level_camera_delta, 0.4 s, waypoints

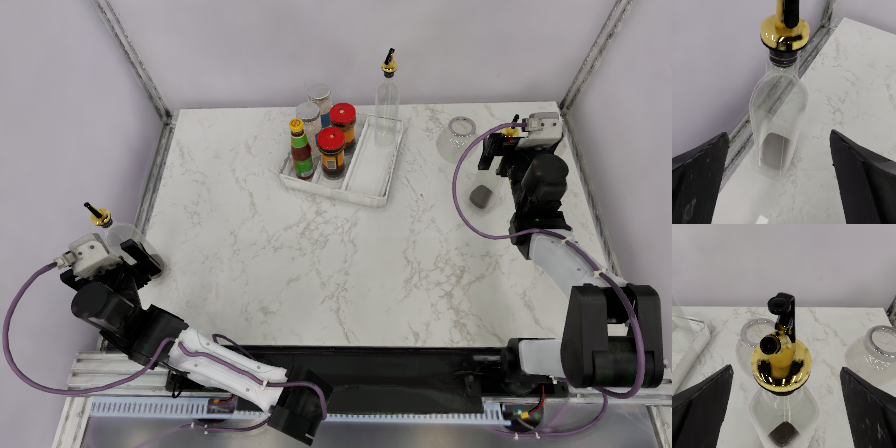R 316 713 597, 2 2 100, 100 0 -2, 77. L -453 731 362, -47 11 88, 88 -7 47, 75. Camera 949, -5 87 50, 100 5 0

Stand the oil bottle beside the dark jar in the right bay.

R500500500500500500499 L494475507507501513501
